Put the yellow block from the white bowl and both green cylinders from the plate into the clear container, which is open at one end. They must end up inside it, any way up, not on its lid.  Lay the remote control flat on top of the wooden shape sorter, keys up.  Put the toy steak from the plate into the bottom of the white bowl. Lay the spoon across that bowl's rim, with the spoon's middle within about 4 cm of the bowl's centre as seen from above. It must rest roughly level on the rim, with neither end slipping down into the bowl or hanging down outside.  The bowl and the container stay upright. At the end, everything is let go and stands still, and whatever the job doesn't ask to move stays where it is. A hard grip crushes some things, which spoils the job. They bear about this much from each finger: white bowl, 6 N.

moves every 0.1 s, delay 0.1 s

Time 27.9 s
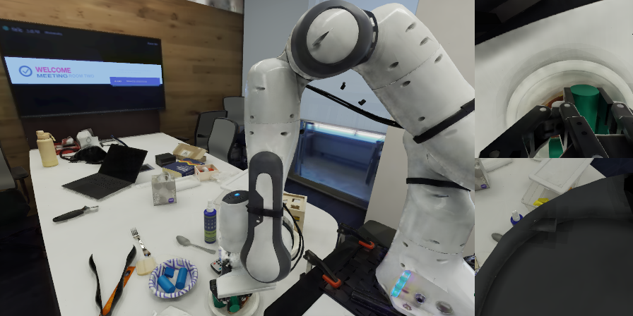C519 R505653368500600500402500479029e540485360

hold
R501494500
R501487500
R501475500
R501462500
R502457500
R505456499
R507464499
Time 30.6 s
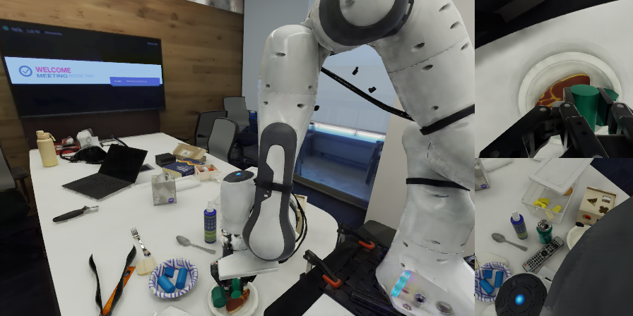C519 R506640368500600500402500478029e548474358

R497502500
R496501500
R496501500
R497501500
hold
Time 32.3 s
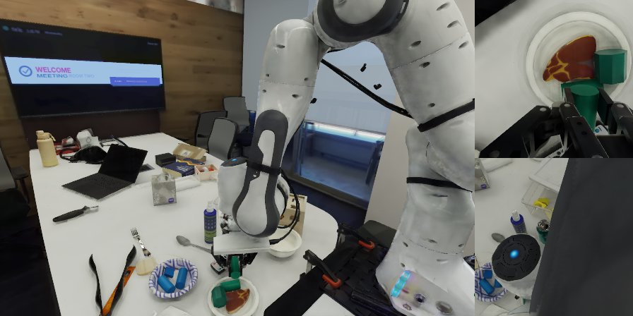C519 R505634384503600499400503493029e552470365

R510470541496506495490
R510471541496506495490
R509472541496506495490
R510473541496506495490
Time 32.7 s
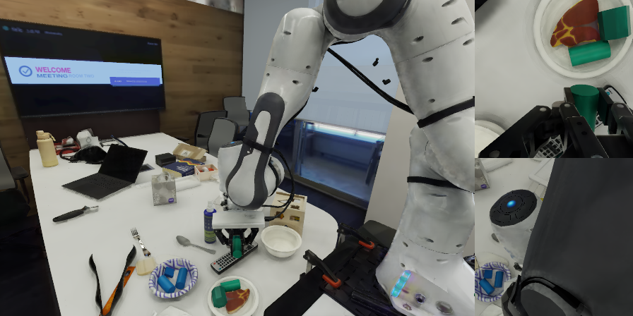C519 R507628396506600496400506501029e557467369

R510474541496506495490
R510474542496506496490
R510475542497506496490
R510476542497506495490
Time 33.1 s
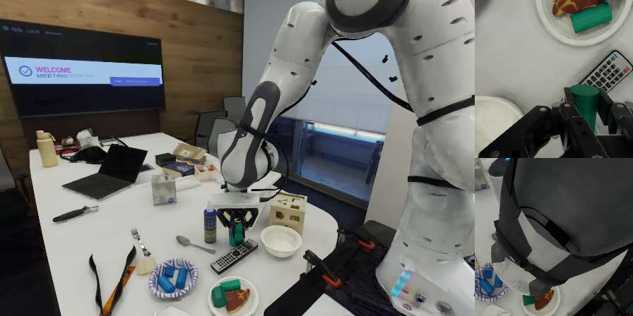C519 R508623409509599494401510511029e560466372

R510477542497506495490
R510478543496506495490
R510480545497506495490
R510483547497506494490
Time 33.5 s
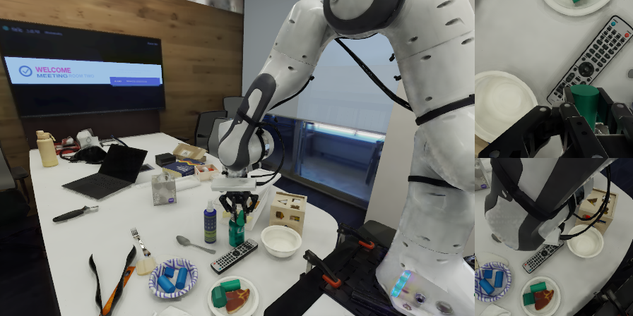C519 R510616424512599491403514521029e562466376

R510486546497506494490
R509490547497506493490
R509493549497506493490
R509495549498506493490
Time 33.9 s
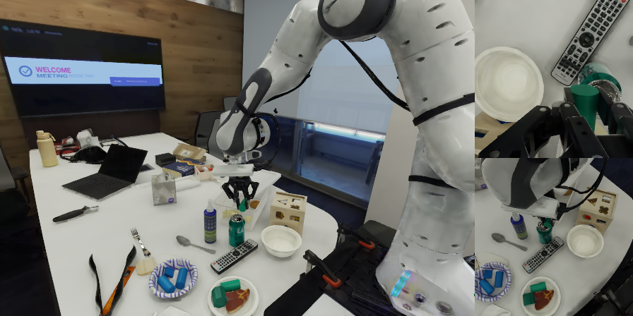C519 R512612435514598488405517528029e562467379

R509498550498506493490
R509501550498506493490
R508502550498505494490
R508507549498504495490
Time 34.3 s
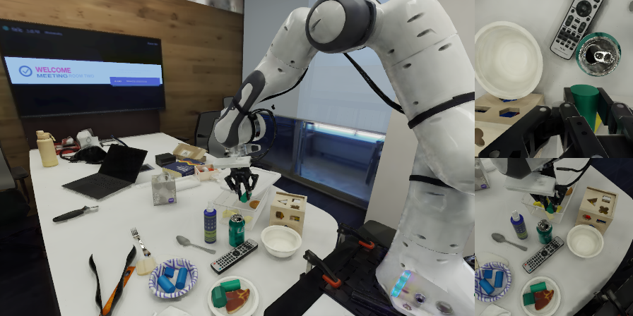C519 R514611451518597486409522535029e560473386

R508511548499503495490
R507519541498501496490
R506525534498499497490
R504535523498498498490
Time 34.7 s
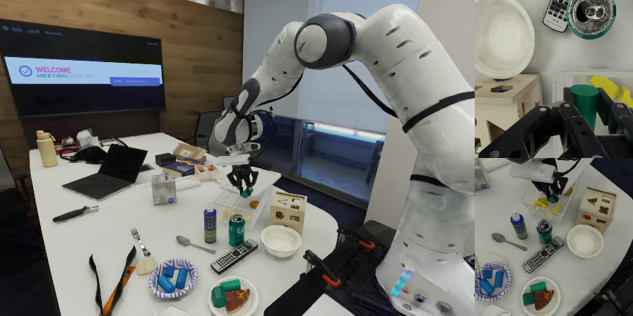C519 R515614463519597486411523539029e557479392

R503542515497497498490
R501545509497497499490
R498547509498497500490
R497549510499498502490
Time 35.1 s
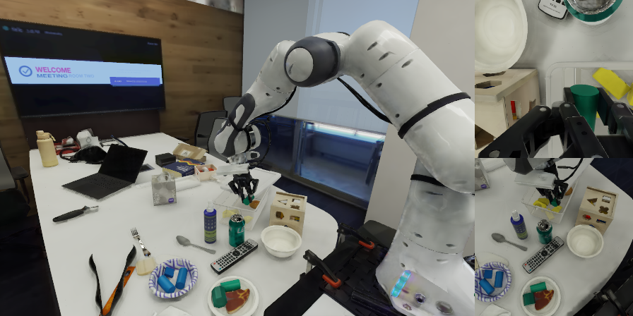C519 R517628466523596485412527538029e554489397

R497548510499498502490
R497544509499498503490
R497540509498499503490
R496532508498499503490
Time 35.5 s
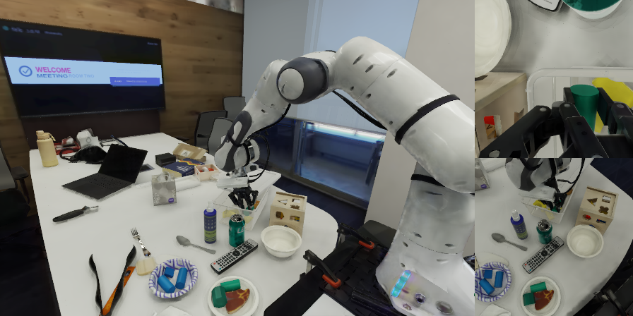C519 R518640467524596486412527538029e551498400

R496526508498499503490
R495516507499498503490
R495508506499498503490
R495503505499498503514
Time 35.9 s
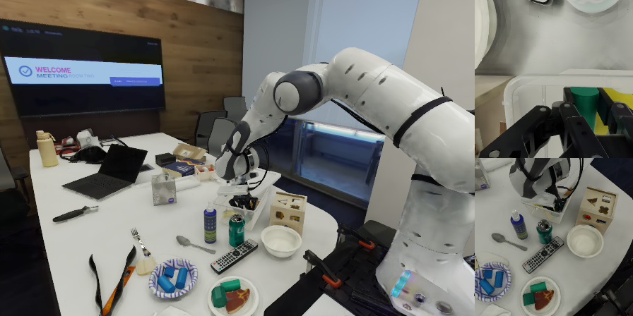C519 R518648468524596485412528538029e550504403

R496500504498499503511
R496500503498499503511
R497500503498499503500
R499501502498499502500
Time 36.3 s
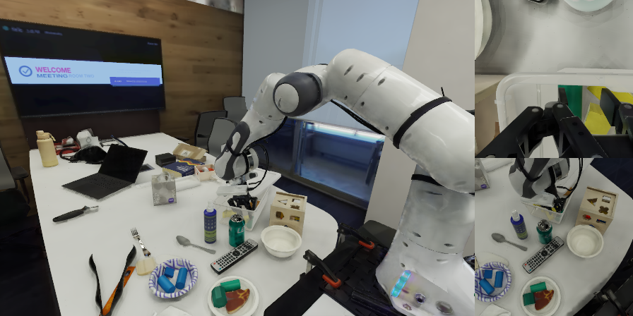C519 R517648469523596486411527538040e550505403

hold
hold
hold
R499500498
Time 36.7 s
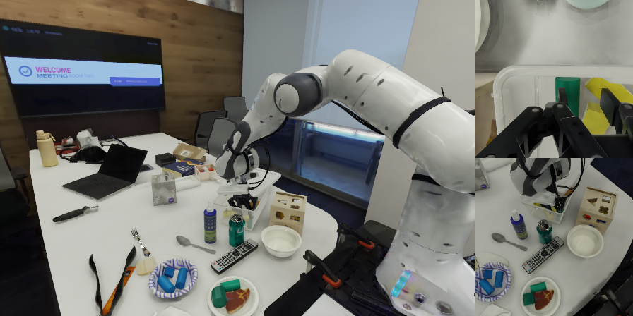C519 R517648470521597485411526537040e551505404

R499499498
hold
R501489498
R501480497
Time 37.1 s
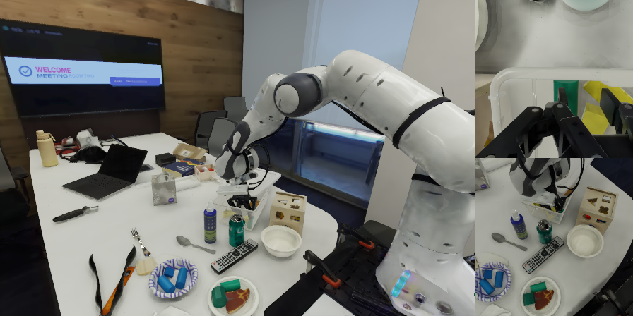C519 R516648470521597485410525537040e551505404

R501459495
R501440493
R502425490
R506418486
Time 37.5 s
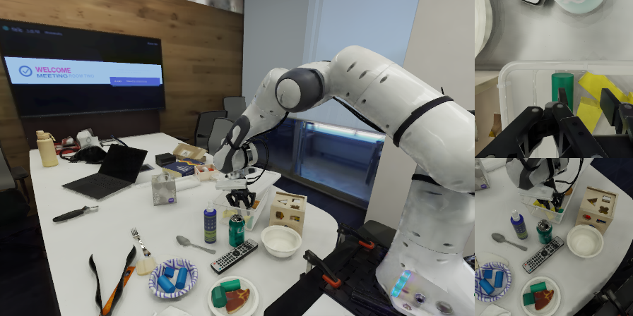C519 R514640470520597484410525537040e552501403

R508427476501497499500
R510438467501495499500
R510456456501492500500
R511469449501490500500
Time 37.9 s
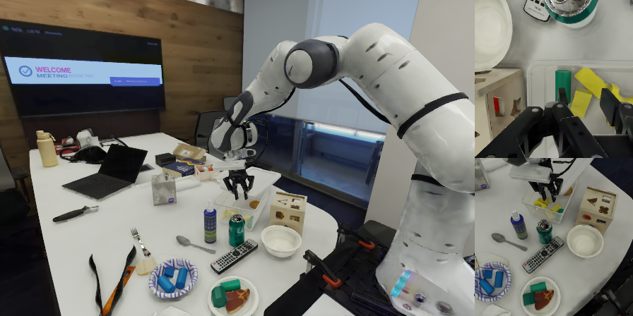C519 R511619466517597484409522535040e555486396

R509482444502488501531
R507490444503487503531
R506495445504487504529
R506499446504487504519
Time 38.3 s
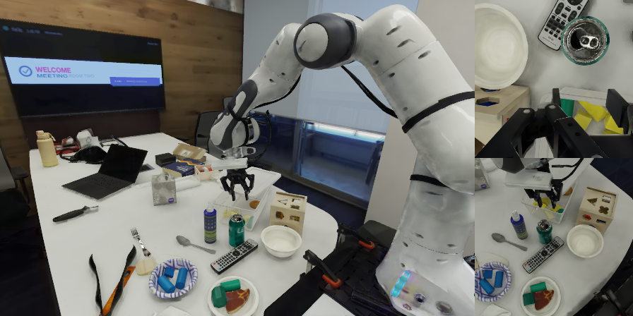C519 R509616453517597484406520526057e557478390

R506500447504487504510
R506501448505487504500
R505503449505487505500
R505505449505486505500
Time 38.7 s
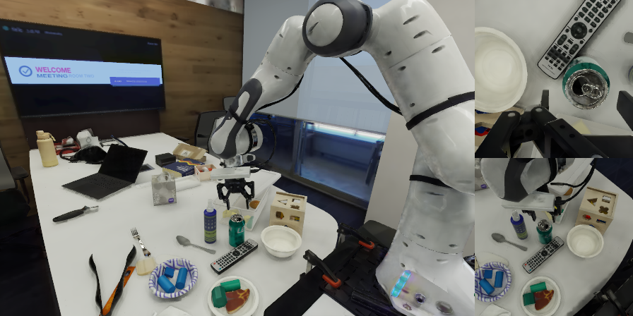C519 R507619438514598487402516515072e558473385

R505506451504487505500
R505507451505487504500
R504508452505487504500
R504509453505486505500
